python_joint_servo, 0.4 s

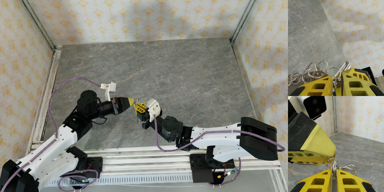R joints 72 72 25 46 28 4, 191 23 224, 72 69 -3, 69 -72 -5, 3. L joints -30 52 30 7 34 -50, 211 56 237, 37 -90 -22, -41 -37 83, 8. Camera -170 -3 975, 48 0 -88, -3 -100 -2
right.servo_j([1.257, 1.262, 0.431, 0.800, 0.495, 0.065])
right.gripper.move(0.003)
left.servo_j([-0.524, 0.903, 0.525, 0.117, 0.588, -0.875])
left.gripper.move(0.008)

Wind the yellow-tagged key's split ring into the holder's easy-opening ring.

right.servo_j([1.255, 1.258, 0.437, 0.803, 0.501, 0.067])
right.gripper.move(0.000)
left.servo_j([-0.522, 0.903, 0.517, 0.103, 0.576, -0.874])
